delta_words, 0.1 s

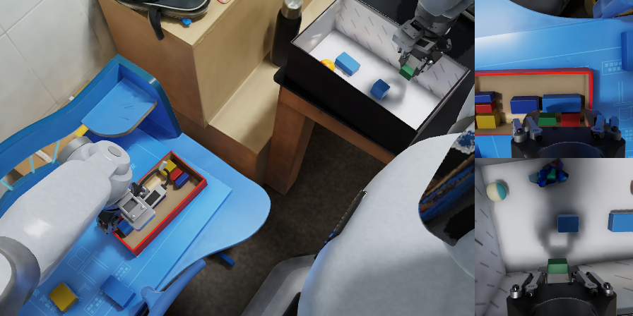R 396 861 608, 12 99 12, -67 0 74, 31. L -229 910 276, -8 99 8, -67 1 -74, 72. Camera 912, 0 91 41, 100 0 0

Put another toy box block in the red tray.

R left 7 up 18 near 5 tipaway 0 close 7 L left 1 up 17 near 4 tipaway 1 cw 4 open 5
